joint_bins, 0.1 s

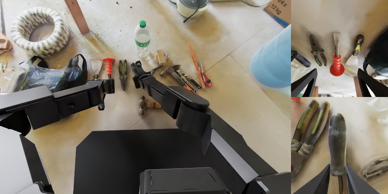R joints -39 -9 79 -19 -64 -9 14, 500 40 31, 49 26 -83, 37 -93 -8, 28. L joints 48 -38 -94 90 -85 -53 21, 417 217 147, 35 2 -94, 0 100 2, 71. Camera 156 42 951, 24 -4 -97, -4 -100 3

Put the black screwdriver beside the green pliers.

128 126 128 134 128 132 126 0 128 128 128 128 128 128 128 183
